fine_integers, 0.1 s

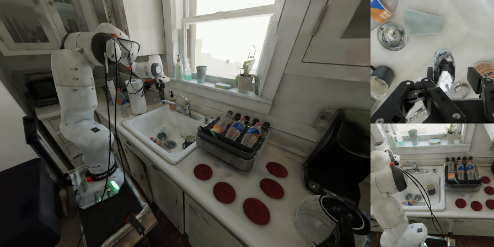R 562 261 141, 10 -3 -99, 61 79 4, 51. Camera 0 -594 563, 58 61 -54, 73 -69 0
56237,26130,14141,9874,28690,54,5123

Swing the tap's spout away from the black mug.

57139,26382,14337,10899,28395,-640,5173
